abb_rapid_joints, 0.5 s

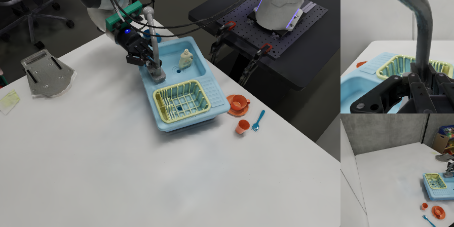R joints -39 69 3 -70 53 71 36, 549 -121 179, -5 99 -10, 100 5 -2, 18. Camera 818 228 657, -32 -33 -89, -73 68 1
MoveAbsJ [-38.7,69.0,2.5,-70.1,52.6,70.9,36.1], vmax, fine, tool0;
g_MoveTo 18.1;

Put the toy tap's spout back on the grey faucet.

MoveAbsJ [-39.1,70.9,3.7,-67.3,54.7,70.4,37.6], vmax, fine, tool0;
g_MoveTo 0.4;
